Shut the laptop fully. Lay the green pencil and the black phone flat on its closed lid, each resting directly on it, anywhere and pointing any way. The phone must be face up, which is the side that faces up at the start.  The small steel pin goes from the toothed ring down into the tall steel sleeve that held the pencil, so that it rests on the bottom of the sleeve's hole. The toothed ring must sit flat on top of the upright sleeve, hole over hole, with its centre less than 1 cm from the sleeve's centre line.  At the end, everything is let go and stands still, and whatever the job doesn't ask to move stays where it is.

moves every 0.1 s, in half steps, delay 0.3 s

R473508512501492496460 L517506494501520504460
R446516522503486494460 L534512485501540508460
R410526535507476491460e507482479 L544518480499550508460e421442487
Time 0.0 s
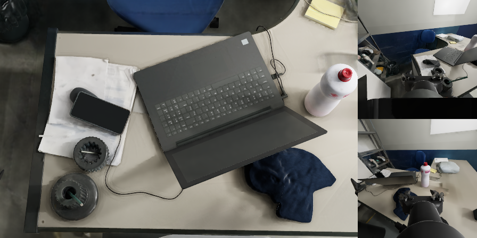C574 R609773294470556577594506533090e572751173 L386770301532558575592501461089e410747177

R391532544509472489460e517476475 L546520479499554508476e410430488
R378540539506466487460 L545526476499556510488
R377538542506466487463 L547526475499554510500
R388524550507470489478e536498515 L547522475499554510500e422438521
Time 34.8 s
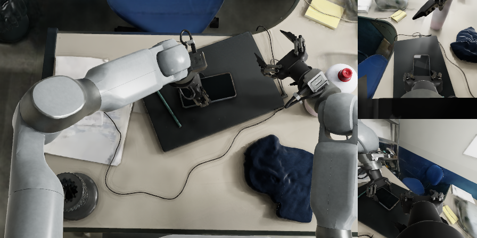C574 R557783384458545579575468558088e579764235 L520822362540591510522501402078e437703310

hold
L500500500500500498514
L500500500500500498513
L494486497500500500511
L487474496e489462508
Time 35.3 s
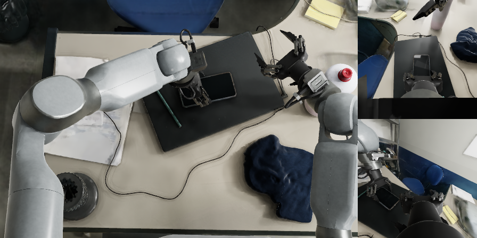C574 R557783384458545579575468558088e579764235 L521822363541591510522501402078e436702310

L477448495e473440510
L465434493
L460424489
L464420487
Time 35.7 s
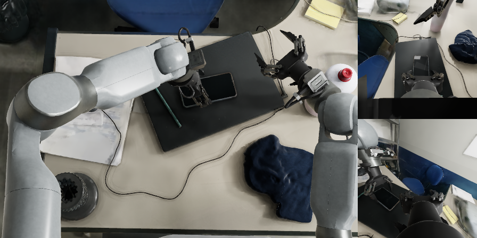C574 R557783384458545579575468558088e579764235 L520817362541590510522501402089e434699310

L472428488
L476440489e473438496
L487470492e490460497
L490494497
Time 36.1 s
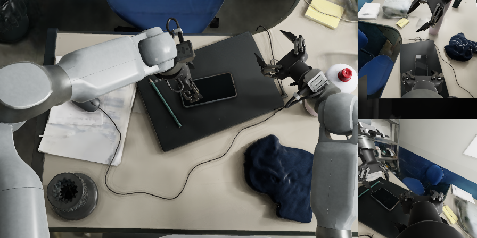C574 R557783384458545579575468558088e579764235 L512800361541591511522502402089e425685310

L494506497
L495506497
L495506497
L495506497
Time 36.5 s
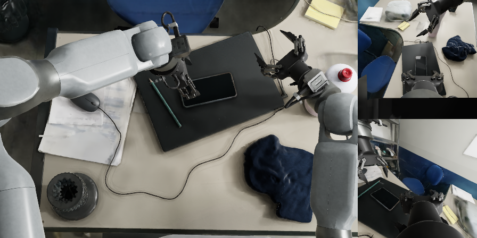C574 R557783384458545579575468558088e579764235 L510795360541591511522501402089e422679310

L496506499
L498504500
hold
hold
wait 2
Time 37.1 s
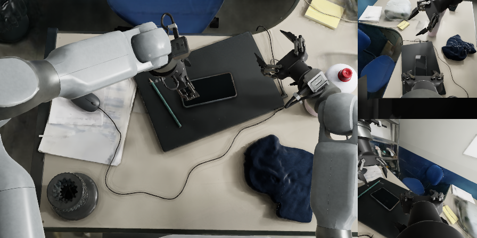C574 R557783384458545579575468558088e579764235 L510796360541591510522501402089e422680310

hold
hold
hold
hold
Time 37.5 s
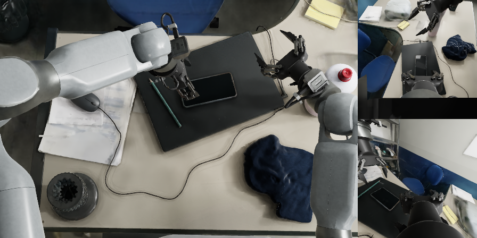C574 R557783384458545579575468558088e579764235 L510796360541591510522501402089e422680310

hold
hold
hold
hold
